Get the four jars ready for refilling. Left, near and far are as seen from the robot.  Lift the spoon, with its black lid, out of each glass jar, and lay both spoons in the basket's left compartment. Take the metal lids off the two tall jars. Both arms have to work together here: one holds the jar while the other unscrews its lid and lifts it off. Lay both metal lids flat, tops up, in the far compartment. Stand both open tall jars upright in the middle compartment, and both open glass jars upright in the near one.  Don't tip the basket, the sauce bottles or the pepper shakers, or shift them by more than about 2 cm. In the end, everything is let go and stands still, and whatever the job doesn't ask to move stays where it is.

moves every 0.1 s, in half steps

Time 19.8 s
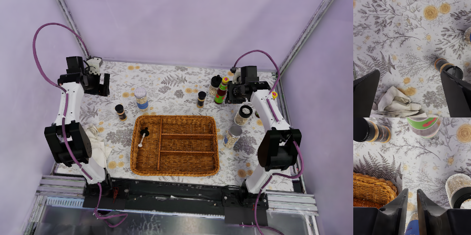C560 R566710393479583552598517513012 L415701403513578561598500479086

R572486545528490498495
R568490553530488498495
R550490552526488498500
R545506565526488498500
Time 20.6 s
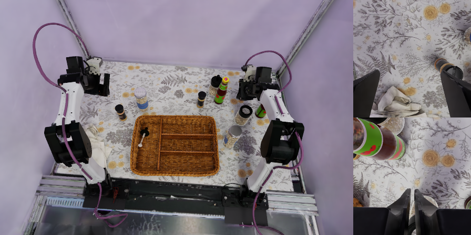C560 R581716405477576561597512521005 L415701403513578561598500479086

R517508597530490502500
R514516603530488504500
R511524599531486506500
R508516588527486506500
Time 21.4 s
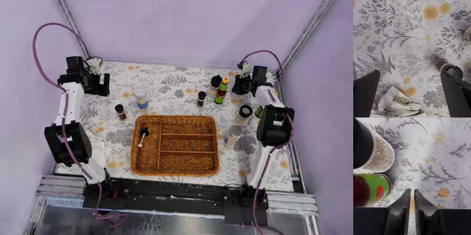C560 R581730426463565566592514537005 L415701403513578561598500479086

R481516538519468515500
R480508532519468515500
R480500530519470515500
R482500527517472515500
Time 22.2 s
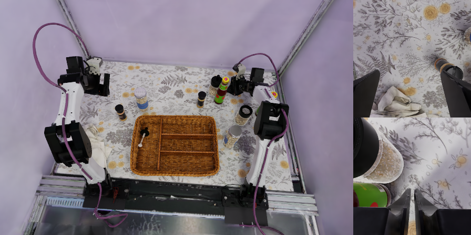C560 R575737431443557560580518558005 L415701403513578561598500479086

R493504511509482511500
R492508507505484512500
R494506506505486510500
R498502502503490508500
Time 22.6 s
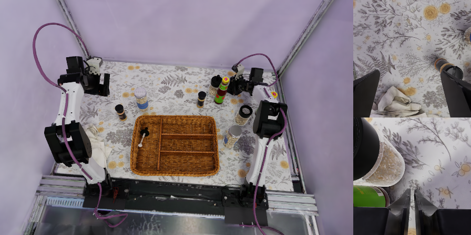C560 R574738432439554557576519562005 L415701403513578561598500479086

R500498500503492508500
R502496502504494506500
R502496502504496506500
R504498502502496506500
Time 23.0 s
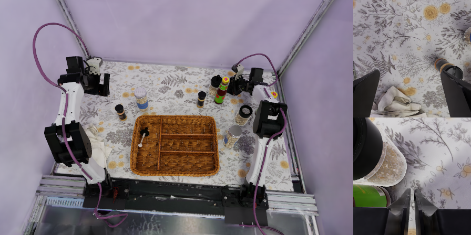C560 R573738432437554557574520564005 L415701403513578561598500479086

R504498502502498506500
R504500504
R500498502
R498498502
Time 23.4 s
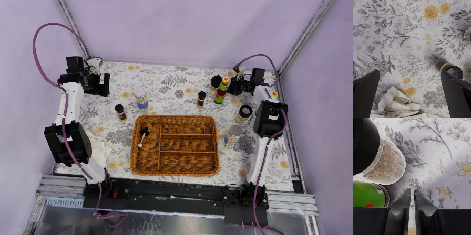C560 R574738432436552556574521564005 L415701403513578561598500479086

R496498502
R498498502
hold
hold
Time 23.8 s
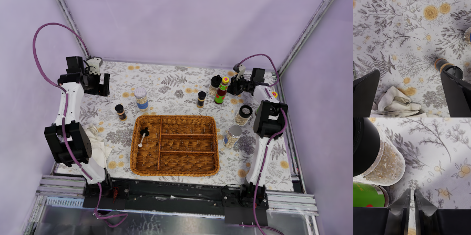C560 R574738432436551557573520565005 L415701403513578561598500479086

hold
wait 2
R492502499500496502500
R488500497500494506500
R476500496505486514500
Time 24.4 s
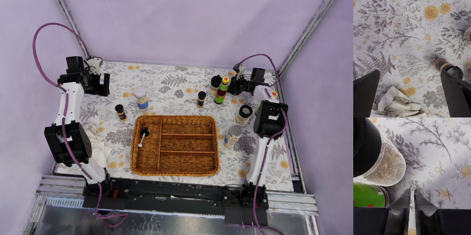C560 R574737432435550556573521566005 L415701403513578561598500479086

R466500497507478520500
R458502497510472525500
R454500499512468527500
R456492503516464529500
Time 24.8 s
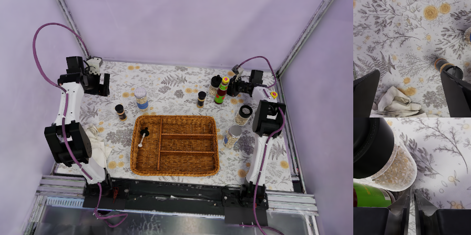C560 R569740432424541550562527573005 L415701403513578561598500479086

R458482505520464531500
R458478507520464529500
R458482499518466529500
R460484501516468525500
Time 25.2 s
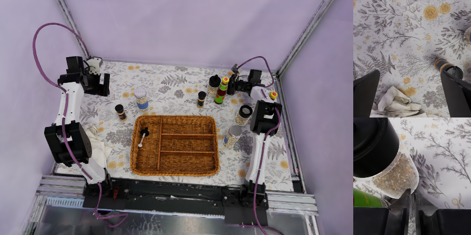C560 R564739434413527542548527584005 L415701403513578561598500479086

R464486497514474521500
R472488496511480515500
R471488494507482514500
R470488498509484511500
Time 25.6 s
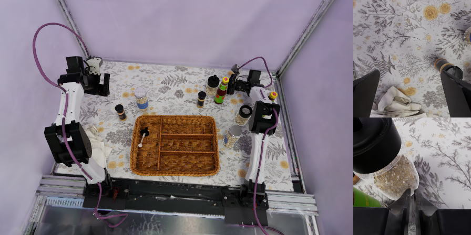C560 R562738435409518536540525588005 L415701403513578561598500479086

R468490500509484511500
R466496499507484512500
R464496499507484512500
R468496498505486510500
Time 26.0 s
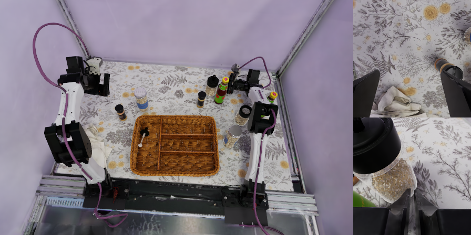C560 R561738436406513533535522591005 L415701403513578561598500479086

R471494494500490506500
R477492494498492504500
R479492493498494504500
R480492495498494504500
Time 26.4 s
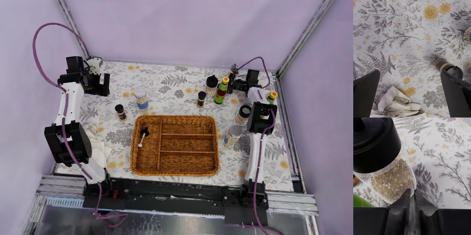C560 R560737436406512532533521592005 L415701403513578561598500479086

R481496493498494504500
R483498493496494502500
R488498495
R494500496
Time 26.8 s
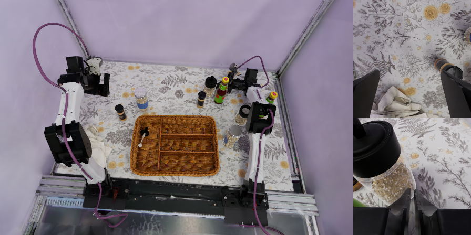C560 R558736436405511529531522592005 L415701403513578561598500479086

R500504496
R504508496
R504508498
R504506500
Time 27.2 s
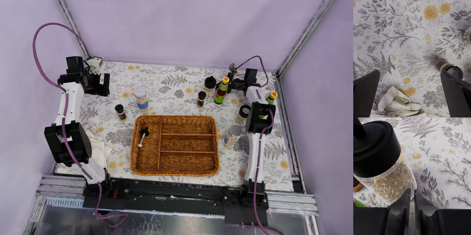C560 R557736435405511528530523592005 L415701403513578561598500479086

R504506500
R504504502
R504502502
hold
R504500502
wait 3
R506498502502506496500
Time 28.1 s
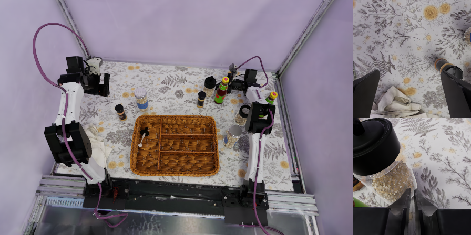C560 R557737435405511528530523592005 L415701403513578561598500479086

R510496501499510492500
R522494500497520484500
R534472505498530474500
R545450511499540466500
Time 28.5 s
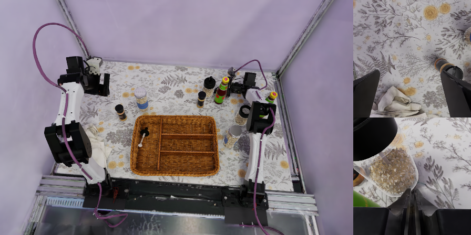C560 R558741432407517532535527589005 L415701403513578561598500479086

R557446516497546460500
R565430517499552462500
R571420517499554464500
R575402509502560468500
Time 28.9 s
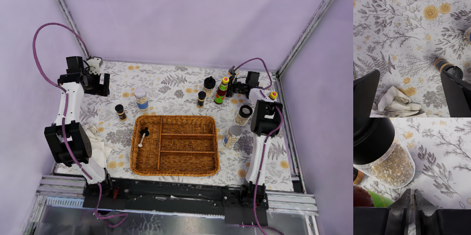C560 R563737430418533546555526580005 L415701403513578561598500479086

R577386510508562471500
R579368504512566475500
R579354504514566477500
R576348502517568481500
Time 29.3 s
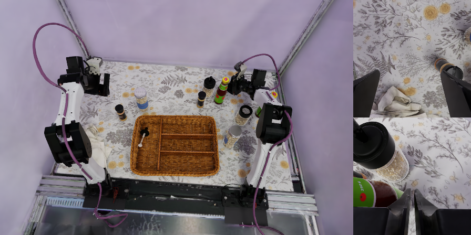C560 R569724427435542564575519564005 L415701403513578561598500479086

R574348499517570481500
R563354489515570485500
R551356484513570487500
R532356478515568489510
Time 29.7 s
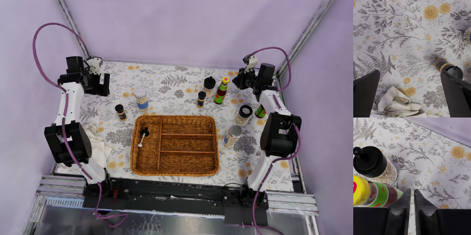C560 R577708425456543579589511544005 L415701403513578561598500479086

R512358471515566491510
R487374465514566493516
R477386466514566495509
R468410468514570495513
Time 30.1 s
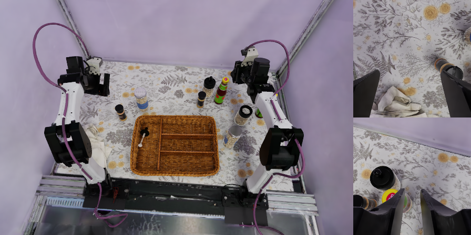C560 R570688420479539590598504521023 L415701403513578561598500479086

R464430471514572497508
R460454477516574497512
R460466481518576497508
R489468487518564499505
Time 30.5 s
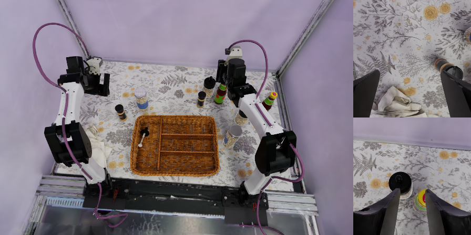C560 R557685418498538593600500502035 L415701403513578561598500479086

R490478495520566499508
R486488505522566498507
R491490511520560499505
R477494514524556498506
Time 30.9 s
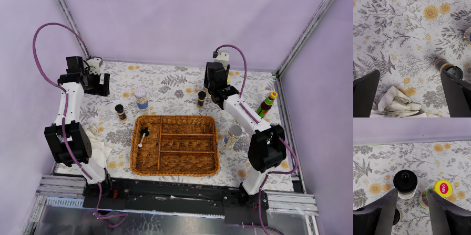C560 R548689417520536591598495480043 L415701403513578561598500479086

R479492514530558500506
R490504521534562499505
R492522525536560499500
R504536528536554497500
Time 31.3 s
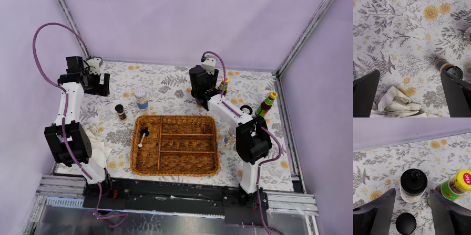C560 R542699420538530587592491463048 L415701403513578561598500479086

R518536531536550497500
R526502522534542501500
R532488526532534504500
R532478528531530506500
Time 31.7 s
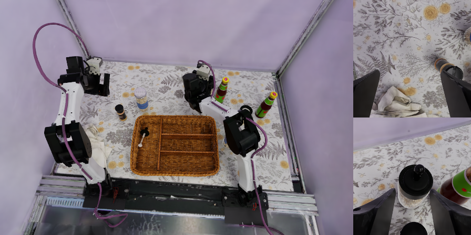C560 R543709424549523584587491452048 L415701403513578561598500479086

R530470526531526506500
R534480528524522504500
R542482525518520503500
R548478527516518503500
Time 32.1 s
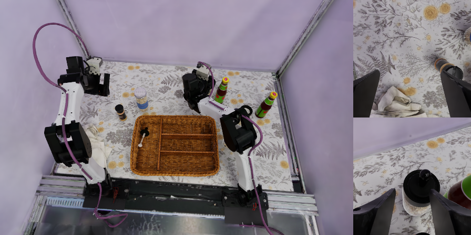C560 R543711427551520584586494449048 L415701403513578561598500479086

R548474525516518503500
R540474521514516503500
R532476520514512503500
R527478518512510501500
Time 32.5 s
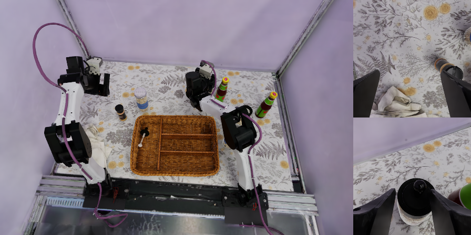C560 R547712430553519582584495447048 L415701403513578561598500479086

R527480518512510501500
R530480520512510503500
R527478518512510503500
R523476514512510503500
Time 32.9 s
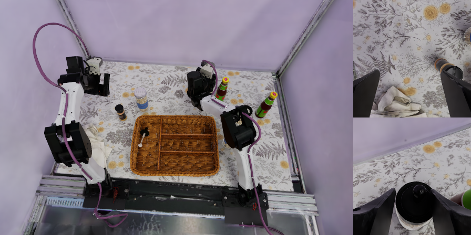C560 R549713432553519582584494447048 L415701403513578561598500479086

R521472508512510503500
R517470507512510503500
R517470507512510503500
R517470507512510503500
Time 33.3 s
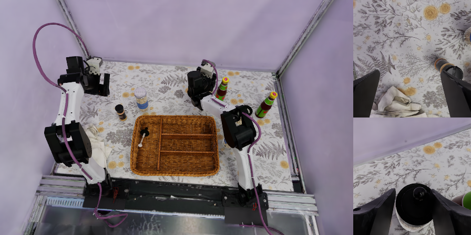C560 R549713433553518583584495447048 L415701403513578561598500479086

R516474505512510503500
R516482501508510501500
R514492497504508500500
R508496495502506498500
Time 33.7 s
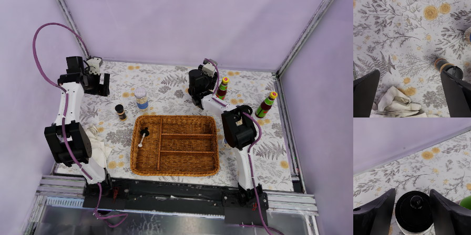C560 R551710433556515581583499444048 L415701403513578561598500479086

R504498498
hold
hold
R498504498
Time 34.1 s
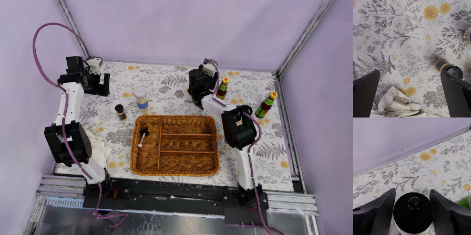C560 R551710433557514581582499442048 L415701403513578561598500479086

R498504498
R498504498
R498504500
R498504500
R498504500
R498504500
R498504500
R498504500
R498504500
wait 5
R496500494
R495502490
R495502490
R495502490
R497500492500500502460
R498498494500500502460
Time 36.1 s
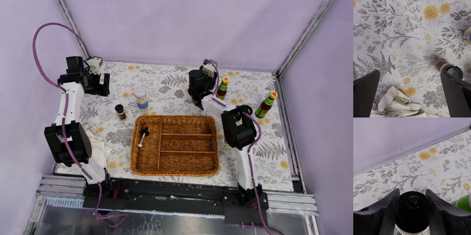C560 R551710433557515581582498442025 L415701403513578561598500479086

R500498494500500502464
R498498494500500502487
R500498494500500502487
R500498494500500502487
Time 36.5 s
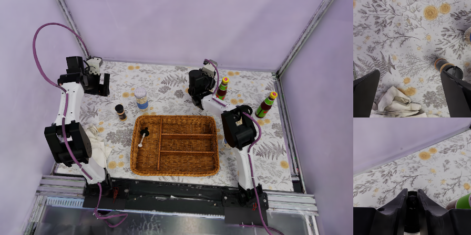C560 R551710433558515580581498442014 L415701403513578561598500479086

R500498494
R500498494
R500494494
R500490496
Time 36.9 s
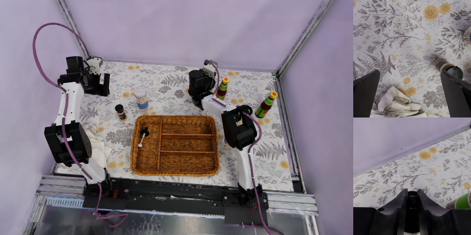C560 R552710433558515580581500442014 L415701403513578561598500479086

R500474496
R500458498
R498428498
R498398500
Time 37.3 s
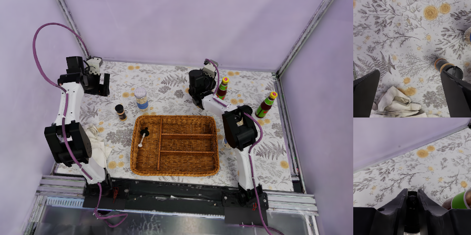C560 R552710431558518580581495442014 L415701403513578561598500479086

R496368504
R494338506510498503490
R494348506516498505490
R498354502514498505490
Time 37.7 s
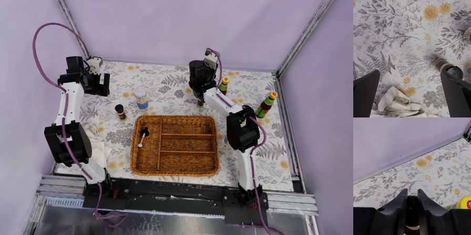C560 R552695432558517580581497442014 L415701403513578561598500479086

R500374500508498501490
R494384496502498502490
R489382489500496504490
R471414462493492509490
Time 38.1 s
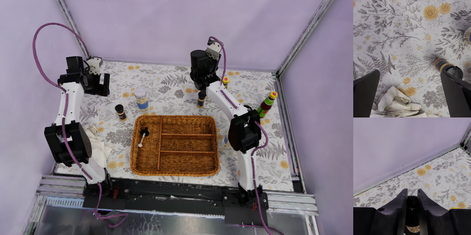C560 R551681432557517580581499442014 L415701403513578561598500479086

R453446439487486513490
R449468438485484513490
R445474432485482517490
R447478430486484521490
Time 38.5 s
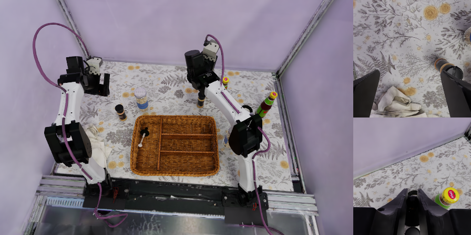C560 R544680423551528582585497448014 L415701403513578561598500479086

R447480428486484523490
R442480422486484525490
R438478420486482525490
R440478422486482525490
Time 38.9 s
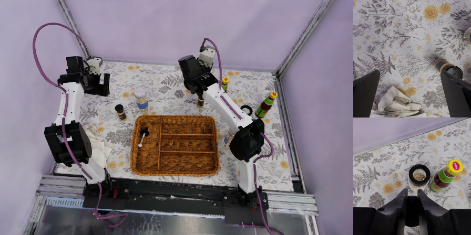C560 R536682413543539581589499454014 L415701403513578561598500479086

R438482422484482525490
R436486424482482523490
R436486426482482523490
R433486429482482523490
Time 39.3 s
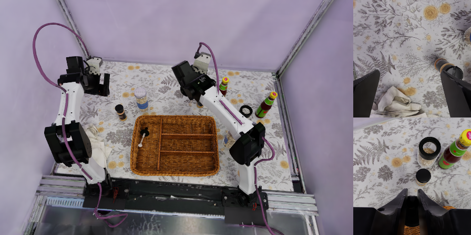C560 R527684402532552579592502462014 L415701403513578561598500479086

R433486429482482521490
R433484431482482521490
R429486431482482521490
R427492433479482520490
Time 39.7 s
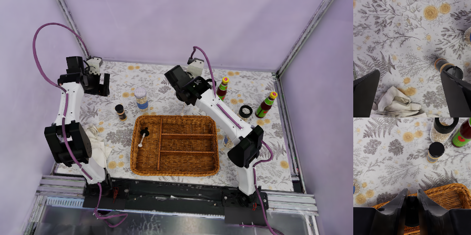C560 R516685390519564575595506470014 L415701403513578561598500479086

R427498435477482520490
R423508437475480518490
R421526442473480514490
R422540444471480510490
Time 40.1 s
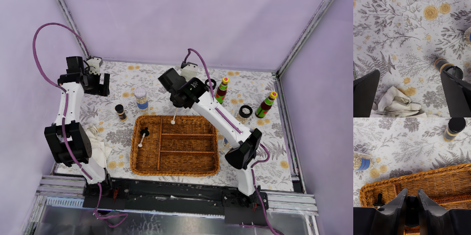C560 R506684380506572569597513478014 L415701403513578561598500479086

R420548446471478508490
R422548444473478510490
R426544447475480510490
R426546449475478512490
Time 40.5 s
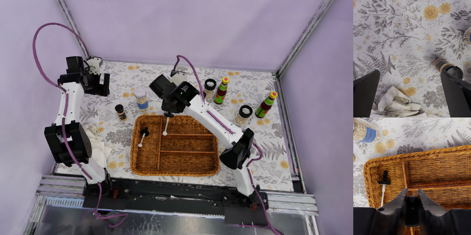C560 R496690371497581559598514486014 L415701403513578561598500479086

R426558451475478510490
R428560455475478510490
R431570457475478508490
R429578459475476510490
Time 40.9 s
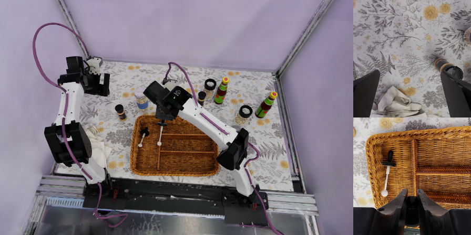C560 R488698364489587548598516493014 L415701403513578561598500479086

R429582461477476510490
R427584461477476510490
R423580464479474512490
R423580466479474512490
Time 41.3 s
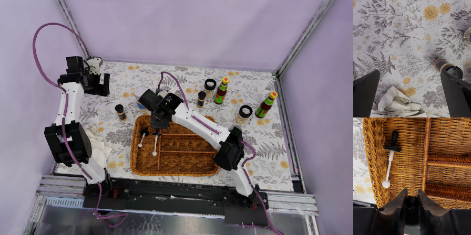C560 R481709357483592535598518499014 L415701403513578561598500479086

R431586467477474510490
R436590469477474508490
R446580474479476508490
R456578481480478505490
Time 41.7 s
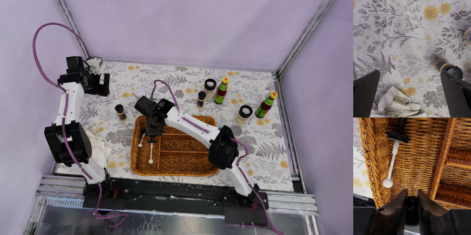C560 R475719353480595524598520504014 L415701403513578561598500479086

R467572486480480505490
R471566492482484505490
R478560496484486503490
R482552497486488503490
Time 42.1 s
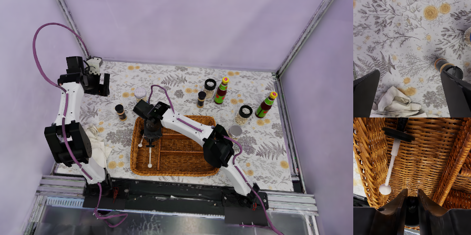C560 R472729350478597514598521507014 L415701403513578561598500479086

R486546501490488503490
R486536505492490505490
R489534509492490505490
R493536511492492503490
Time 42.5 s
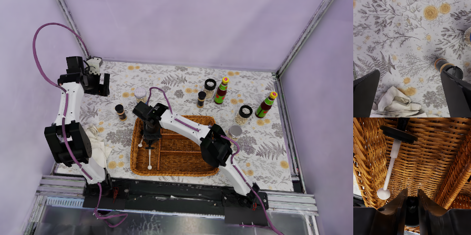C560 R471732349477597510597522509013 L415701403513578561598500479086

R495540510492492501490
R495538512492494501490
R493528513494494502490
R493518515496494504490
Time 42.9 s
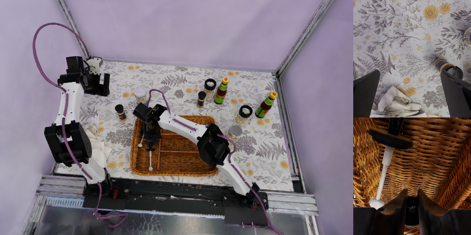C560 R472736348479598506598520509013 L415701403513578561598500479086

R491510517498496506490
R491506517500496506490
R491508517500496506490
R493508515500496504490
